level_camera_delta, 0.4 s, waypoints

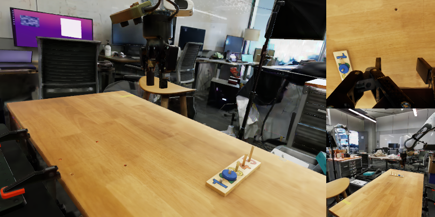R -5 117 553, 7 99 -10, -58 13 81, 52. Camera 337, 3 31 95, 99 -10 0

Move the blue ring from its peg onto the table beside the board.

R656571458508488506501
